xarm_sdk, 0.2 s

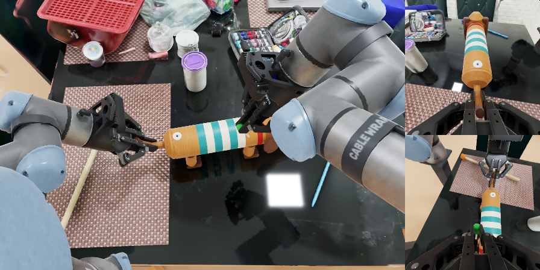R 373 -71 208, -13 46 -88, 96 28 0, 14. L 391 134 87, 14 -69 -71, -98 -19 0, 15. Camera 1 -7 854, 48 3 -88, 1 -100 -2
right.set_servo_cartesian([372.8, -70.7, 208.4, 179.7, -28.8, 106.6])
right.set_gripper_position(132)
left.set_servo_cartesian([391.5, 134.4, 86.6, -179.8, -44.7, -79.0])
left.set_gripper_position(147)

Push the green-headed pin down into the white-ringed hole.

right.set_servo_cartesian([397.3, 29.1, 203.7, 180.1, -48.1, 101.9])
right.set_gripper_position(0)
left.set_servo_cartesian([391.5, 134.5, 86.6, -179.9, -44.7, -78.9])
left.set_gripper_position(1)
